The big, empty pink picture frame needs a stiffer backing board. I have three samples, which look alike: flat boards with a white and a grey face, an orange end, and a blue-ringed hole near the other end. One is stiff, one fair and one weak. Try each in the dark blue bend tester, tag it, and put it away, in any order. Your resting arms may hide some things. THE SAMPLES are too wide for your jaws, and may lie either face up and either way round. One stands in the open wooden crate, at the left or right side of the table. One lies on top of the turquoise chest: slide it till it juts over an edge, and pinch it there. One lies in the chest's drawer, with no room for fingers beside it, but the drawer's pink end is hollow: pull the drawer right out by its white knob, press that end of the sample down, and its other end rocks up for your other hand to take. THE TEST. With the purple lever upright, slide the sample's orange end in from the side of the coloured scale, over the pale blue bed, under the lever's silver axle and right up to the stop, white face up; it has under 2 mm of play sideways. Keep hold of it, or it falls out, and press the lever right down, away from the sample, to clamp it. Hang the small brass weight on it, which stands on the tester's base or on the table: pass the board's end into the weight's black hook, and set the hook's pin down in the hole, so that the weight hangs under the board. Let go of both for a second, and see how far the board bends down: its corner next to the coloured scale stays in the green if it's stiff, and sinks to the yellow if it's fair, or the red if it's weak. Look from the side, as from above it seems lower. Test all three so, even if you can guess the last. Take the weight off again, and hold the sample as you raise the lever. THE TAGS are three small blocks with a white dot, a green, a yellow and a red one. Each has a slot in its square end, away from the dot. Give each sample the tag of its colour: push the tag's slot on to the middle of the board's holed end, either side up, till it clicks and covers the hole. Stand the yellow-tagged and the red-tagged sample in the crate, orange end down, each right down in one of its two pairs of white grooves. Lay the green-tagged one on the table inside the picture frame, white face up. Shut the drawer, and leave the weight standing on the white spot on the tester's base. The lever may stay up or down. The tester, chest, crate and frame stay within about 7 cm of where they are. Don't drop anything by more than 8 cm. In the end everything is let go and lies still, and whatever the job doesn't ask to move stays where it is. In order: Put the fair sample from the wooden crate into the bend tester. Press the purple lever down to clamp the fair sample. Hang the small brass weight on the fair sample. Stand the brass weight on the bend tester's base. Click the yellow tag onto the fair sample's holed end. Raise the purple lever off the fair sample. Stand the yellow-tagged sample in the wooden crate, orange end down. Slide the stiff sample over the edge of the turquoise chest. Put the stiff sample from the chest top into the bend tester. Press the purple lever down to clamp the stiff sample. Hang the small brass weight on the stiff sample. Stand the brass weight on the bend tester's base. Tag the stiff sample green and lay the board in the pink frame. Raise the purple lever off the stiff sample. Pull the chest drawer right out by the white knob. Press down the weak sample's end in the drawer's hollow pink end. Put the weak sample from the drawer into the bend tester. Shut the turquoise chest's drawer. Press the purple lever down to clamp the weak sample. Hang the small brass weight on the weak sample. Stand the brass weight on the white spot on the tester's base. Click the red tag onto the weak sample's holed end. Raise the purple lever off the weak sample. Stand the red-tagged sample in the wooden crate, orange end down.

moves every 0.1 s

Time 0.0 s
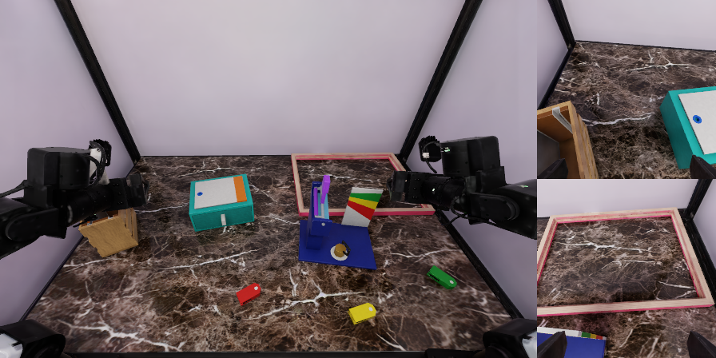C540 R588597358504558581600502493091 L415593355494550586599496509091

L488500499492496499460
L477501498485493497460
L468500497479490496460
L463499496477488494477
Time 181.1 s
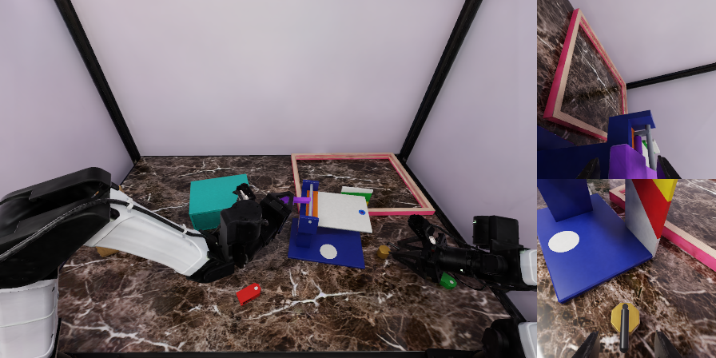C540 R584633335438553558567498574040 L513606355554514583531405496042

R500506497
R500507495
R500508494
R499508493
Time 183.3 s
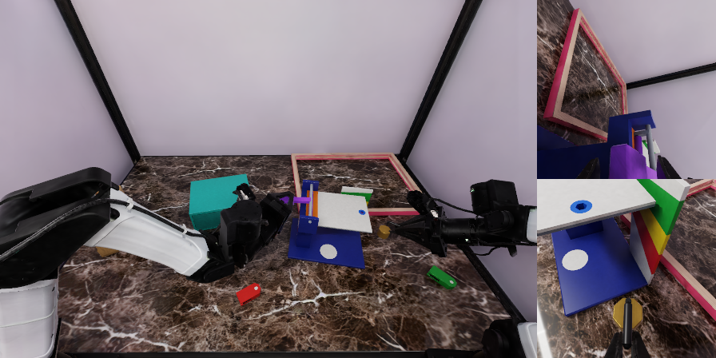C540 R582619342431557545553497585006 L513606355554514583531405496042

R473459503501471505495
R474466500501474505495
R477474497501479506495
R480481494500483506495
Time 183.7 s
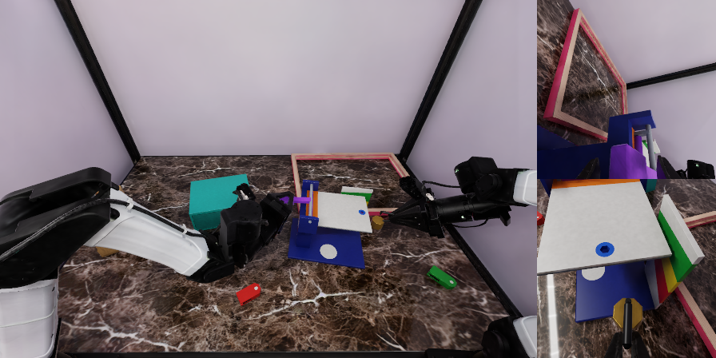C540 R577613344424558529534498594006 L513606355554514583531405496042

R485484494500488506495
R486483498501489506495
R486481500502490506495
R484481502502489506495
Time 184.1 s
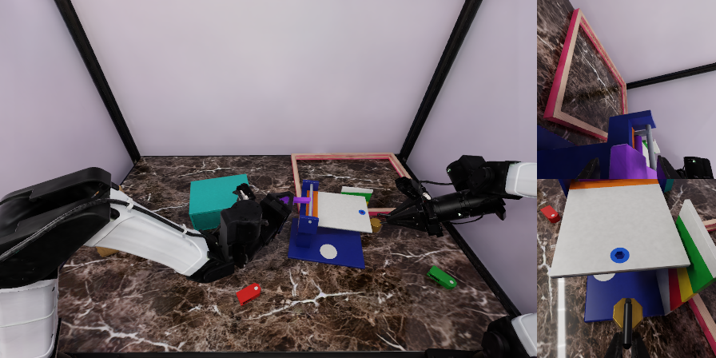C540 R574613343422559521526500596006 L513606355554514583531405496042

R484481502502489506495
R487482501502491506495
R490483501502494506495
R492484500502496506495
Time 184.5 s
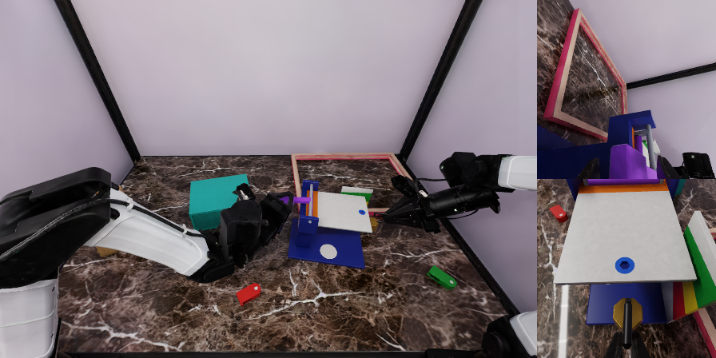C540 R573612343421559517521500598006 L513606355554514583531405496042

R493484501502496506495
R493484501503497506495
R493484501503497506495
R493486502503497506495
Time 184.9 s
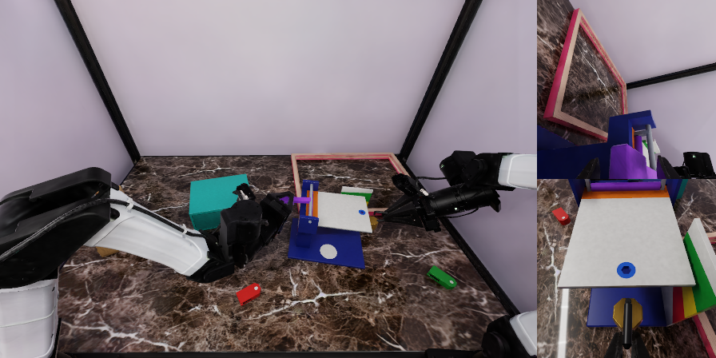C540 R572610344420558516519500598006 L513606355554514583531405496042

R495489501502498505495
R497493500501499504495
R499498499
hold
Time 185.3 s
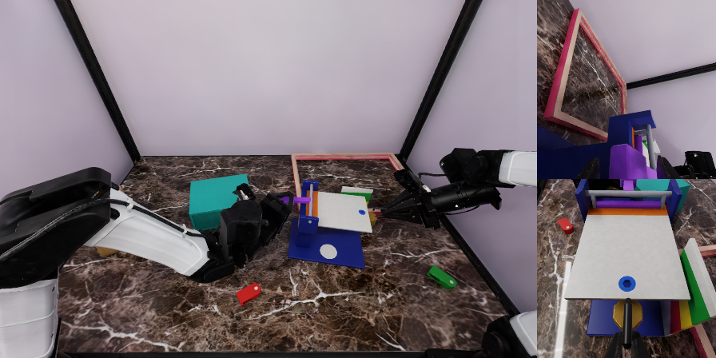C540 R570608344417554516518499598006 L513606355554514583531405496042

R501502500
R501503500
R501503500
R501503500
R501503500
R501503500
R501502500
R500502500
R500502500
R500502500
R501502500
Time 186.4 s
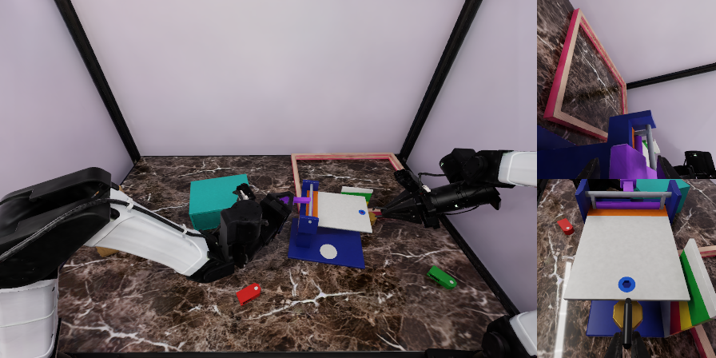C540 R570608344417554516518498598006 L513606355554514583531405496042

R501502499
R501502499
R500502499
R497504499499499499495
R494505500
R491506500
R489505499498499498495
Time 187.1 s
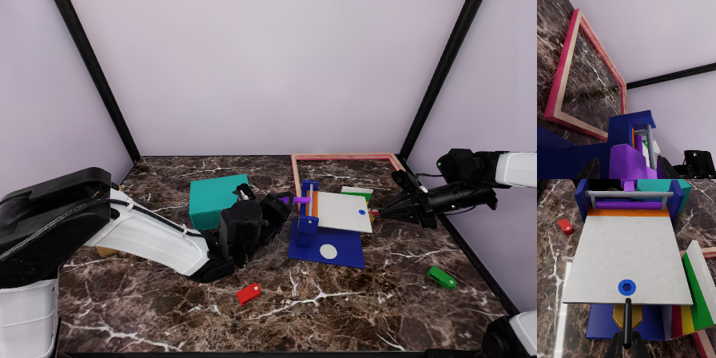C540 R569608344417553515517499599006 L513606355554514583531405496042

R491504500
R493501502
R494500503
R493499503
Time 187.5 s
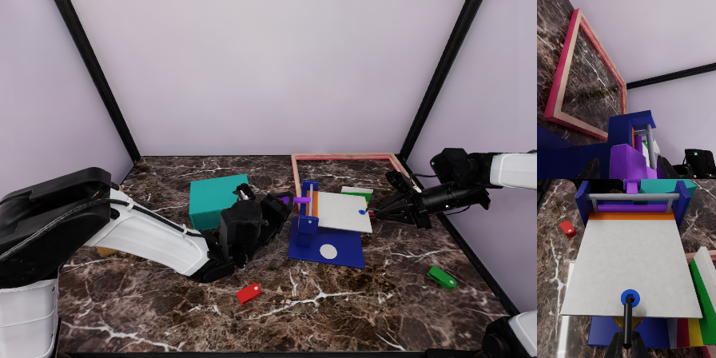C540 R566609344417554513516501599006 L513606355554514583531405496042

R493499503501500499495
R496499503
R499499502
hold
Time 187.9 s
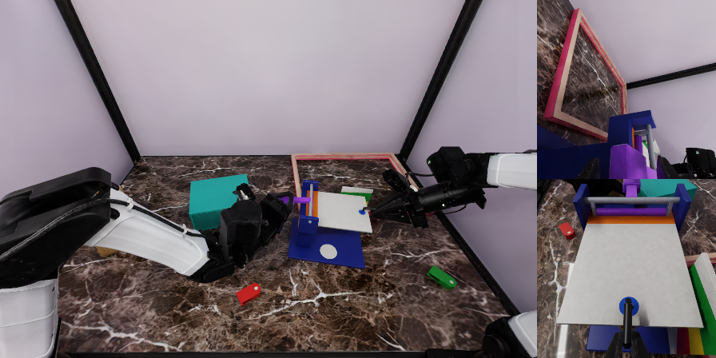C540 R565609344417554513516500599006 L513606355554514583531405496042

hold
hold
R499501501
R498503500
R498505500
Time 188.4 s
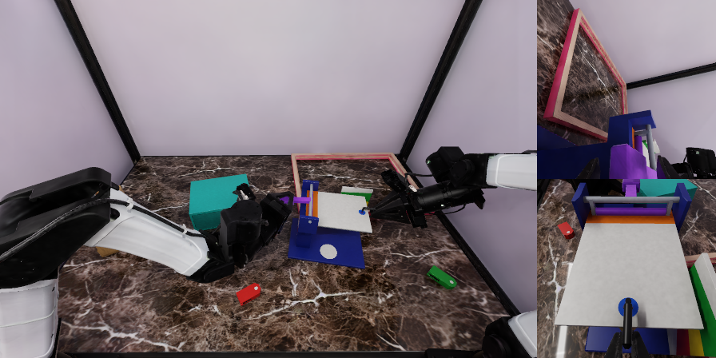C540 R564609345417554513516500599006 L513606355554514583531405496042

R499507500
R500507501
R500508502
R500509502
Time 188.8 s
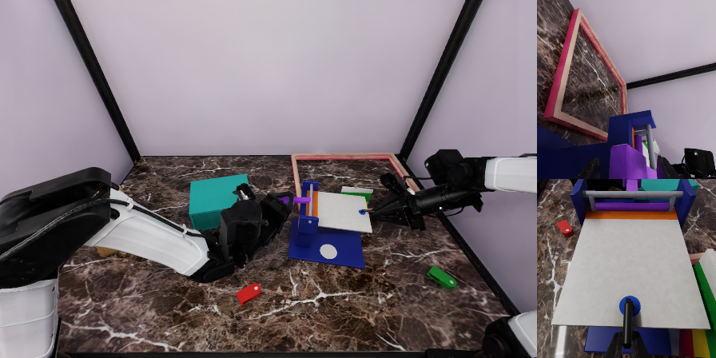C540 R564611344417554514516500599006 L513606355554514583531405496042

R500510502
R500508501
R500506501
R500504501
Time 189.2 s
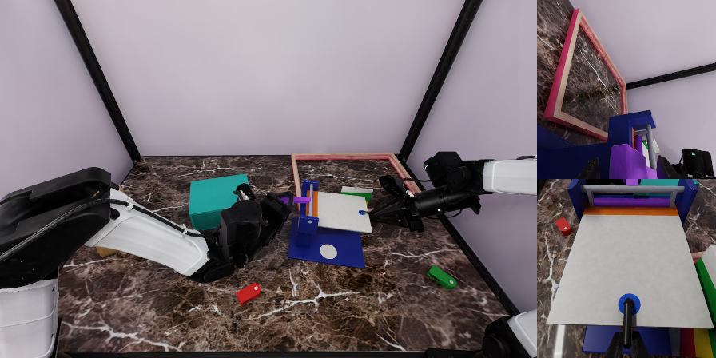C540 R564612345417554514516499599006 L513606355554514583531405496042

R500504501
R500504500
R500503500
R500503500
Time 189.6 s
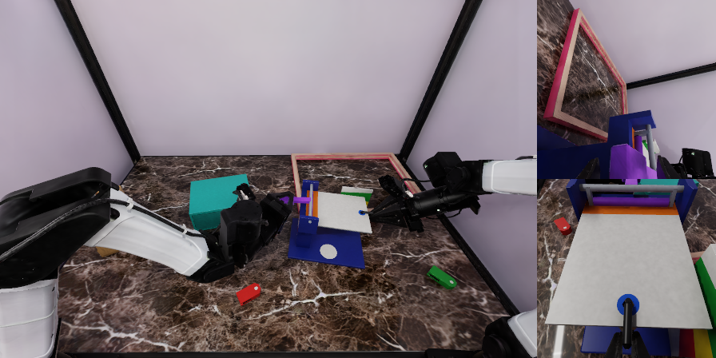C540 R564612345417554514516499599006 L513606355554514583531405496042

R500502500
hold
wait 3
R500501500500500499540
R500500500500500499540
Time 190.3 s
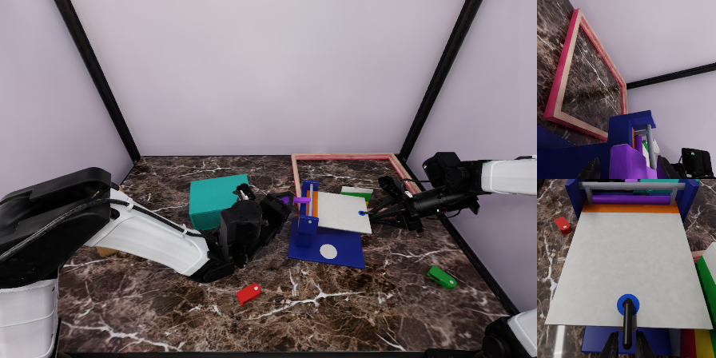C540 R564613345417554514516499599027 L513606355554514583531405496042

R500500500500500499533
hold
hold
hold
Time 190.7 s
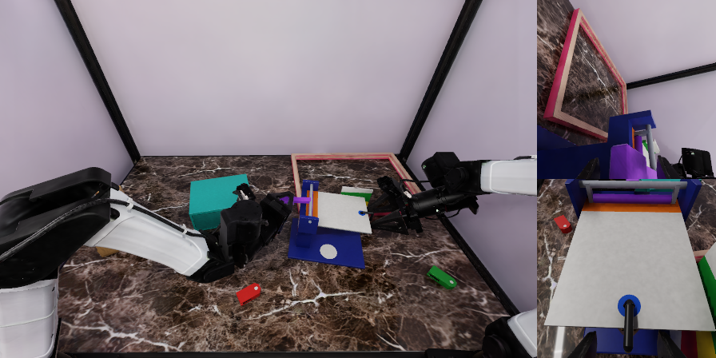C540 R564613345417555514516499599045 L513606355554514583531405496042

hold
R507496500
R512493499
R511493499
R508492501
R504492503503499500500
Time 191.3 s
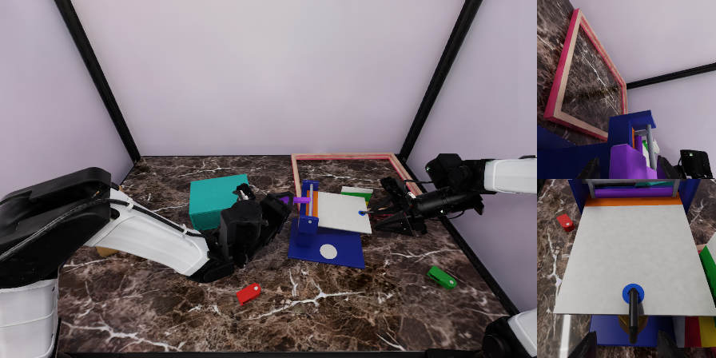C540 R566613343418556513517502599045 L513606355554514583531405496042

R502493503503498501500
R502492504504499501500
R502492505504499501500
R502493504503499501500
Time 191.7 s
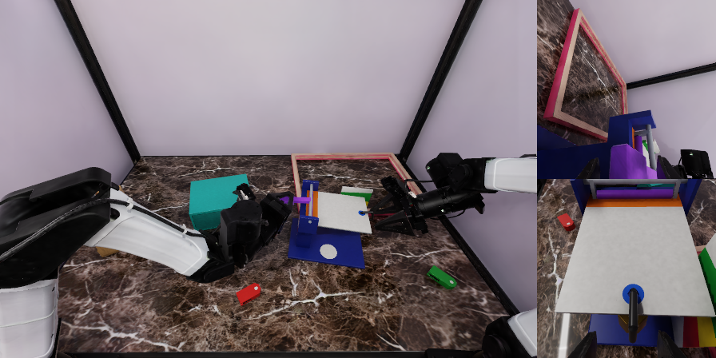C540 R566613344418556513516501599045 L513606355554514583531405496042

R501494503
R500497501
hold
hold
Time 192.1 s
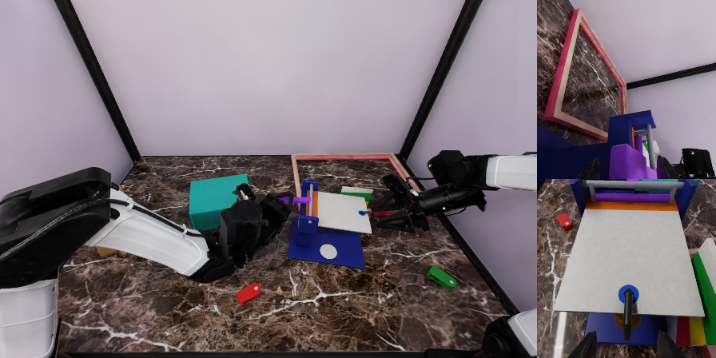C540 R567612344418556513515499599045 L513606355554514583531405496042

hold
hold
hold
hold
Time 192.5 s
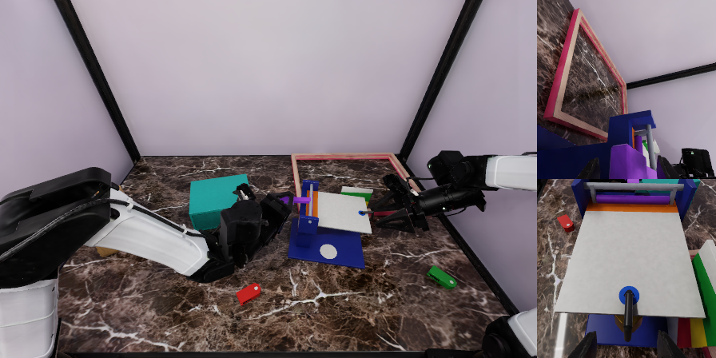C540 R566611344417555513515499599045 L513606355554514583531405496042

hold
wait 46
R498501500500502497500
R495502501499503494500
R493503502499503491500
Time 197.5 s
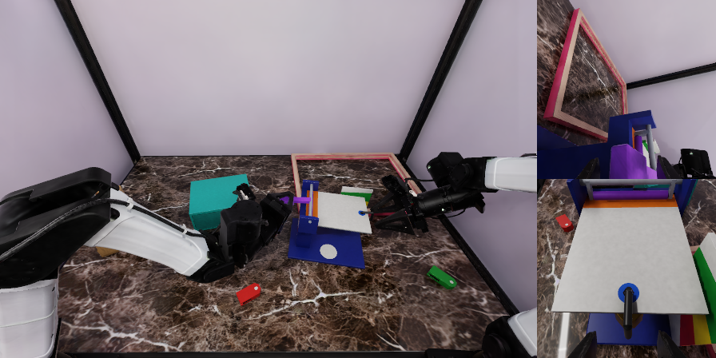C540 R566613344418556513517502599045 L513606355554514583531405496042

R493500503501502491500
R495497502503501493500
R498496503503501495500
R499495502503501496500
